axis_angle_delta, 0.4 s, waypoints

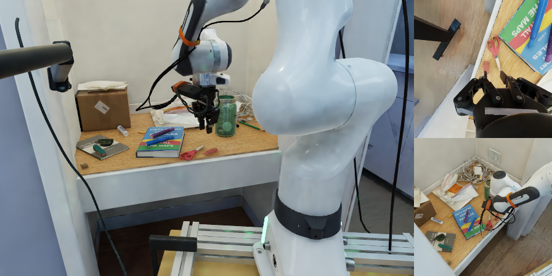R 520 248 99, 0 -1 -100, 73 68 -1, 42. Camera -465 144 482, 92 9 -39, 10 -99 0

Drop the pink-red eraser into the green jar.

position: -0.1 -1.4 -0.4; rotation: 0.76 -0.13 0.64 0.6; gripper: 4.2
